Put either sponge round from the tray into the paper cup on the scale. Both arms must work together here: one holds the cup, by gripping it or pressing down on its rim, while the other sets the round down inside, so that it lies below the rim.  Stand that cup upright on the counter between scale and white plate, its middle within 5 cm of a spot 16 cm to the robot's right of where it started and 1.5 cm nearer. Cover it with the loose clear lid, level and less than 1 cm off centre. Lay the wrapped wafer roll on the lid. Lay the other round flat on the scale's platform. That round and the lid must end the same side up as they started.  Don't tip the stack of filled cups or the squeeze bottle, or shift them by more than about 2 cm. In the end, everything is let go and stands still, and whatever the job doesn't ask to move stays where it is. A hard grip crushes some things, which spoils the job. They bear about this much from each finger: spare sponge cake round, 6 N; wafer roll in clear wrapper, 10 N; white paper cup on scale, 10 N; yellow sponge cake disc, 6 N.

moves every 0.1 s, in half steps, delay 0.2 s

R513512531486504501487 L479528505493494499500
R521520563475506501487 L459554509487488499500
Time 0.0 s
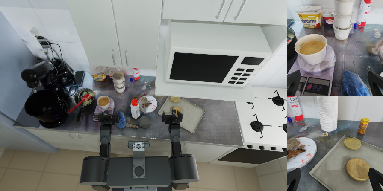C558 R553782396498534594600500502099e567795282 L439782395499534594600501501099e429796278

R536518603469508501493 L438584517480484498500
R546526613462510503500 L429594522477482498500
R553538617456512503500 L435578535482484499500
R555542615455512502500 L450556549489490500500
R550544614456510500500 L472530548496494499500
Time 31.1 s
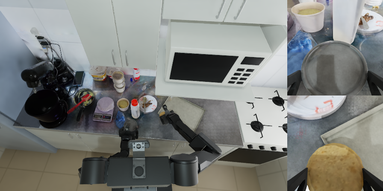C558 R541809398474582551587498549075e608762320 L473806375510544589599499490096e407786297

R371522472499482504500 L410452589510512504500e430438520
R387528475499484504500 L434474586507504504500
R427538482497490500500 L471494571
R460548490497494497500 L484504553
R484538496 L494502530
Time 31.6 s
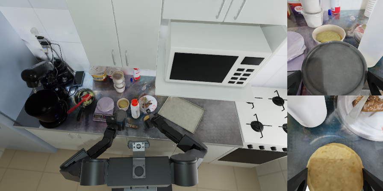C558 R512812392464581546579501561075e594772326 L455796390523538589597498476096e386772299

R491530495e486514492 L502496518
R487518493e486514492 L505492513
R487512493 L505492513
R490514491 L503492511
R490514491 L503492511
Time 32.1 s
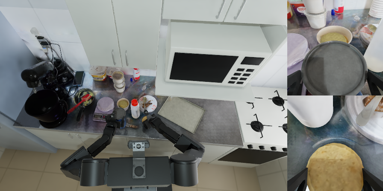C558 R509817393464581546578499563075e590774327 L452798395521539590597500477096e386771302

R490514491 L503496508
R490514491 L502500504
R493510493
R497504497
hold
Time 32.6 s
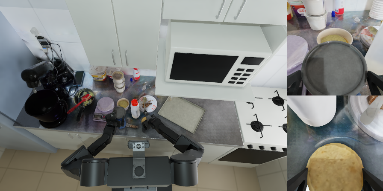C558 R508818392464582545578500563075e589774327 L452797397521538590597500477096e387771303

hold
R499500499500500500520 L507502528
R499500499500500500520 L512504555
R504478493499500501511 L518504581
R511454488 L518512590
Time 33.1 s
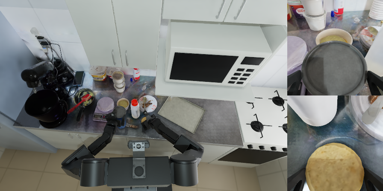C558 R507818392464582545578500563088e589774326 L453797400522538590597499476096e388771306

R531430490506504503507 L515522579
R553422492509508502507 L508524565
R592432495511518502500 L502530537
R610438495512522505500 L500530521
R624446495512524505500 L499524504
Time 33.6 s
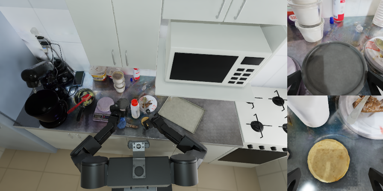C558 R514808391466581548581499558099e595772323 L458798419522537590597499477096e397772319

R629442501514526502500e575468430 L500516500
R578460498510516501500e542482454 L501506499
R524482495504504501500 L501506499
R496490496 L503506497
R497492497 L501506499
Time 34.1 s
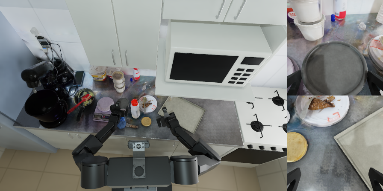C558 R539798391475576560591498541100e609767311 L458802421521538590597500477096e399773320

R497492497 L503506497
R497494497 L503506497
R499494499 L501504499
L501504499
L500504497
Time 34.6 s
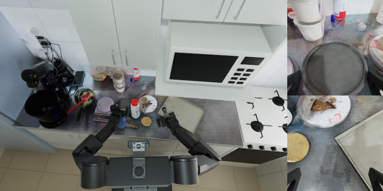C558 R539797391474575561591498542100e609767311 L458802421521537590597500477096e399773320

L500504497
L500504497
L500504497
L500504497
L500504497
hold
R550480502504512501500 L501502499500502500514
R599462504510524504500 L500502500500502500505
R636450505514532502500 L497492503504500498500
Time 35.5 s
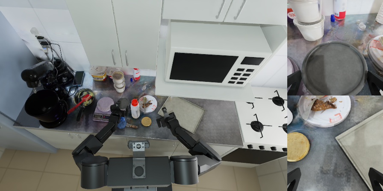C558 R539796390473575561591499541100e611766309 L458802421522537590597500477096e399773320

R635452504513532504500 L493478510511498497500
R616450503512528505500 L496472510515500495500
R618452505511526502500 L496470510517500496500
R588464505510520501500e521480457 L486474482510498498500
R564478501506516500500e508492467 L480482454
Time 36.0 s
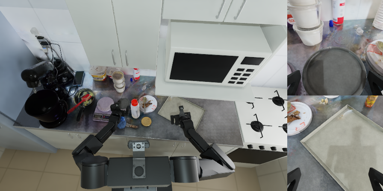C558 R568785391486567573598500519100e622756297 L459799422523531592597499476099e398773319

R526492502503508503500 L480482422
R510498501 L478480409500498503500
R506500500 L512478407496494502495
R504500501 L547478410492494500495
R504502501 L592486414486492498500
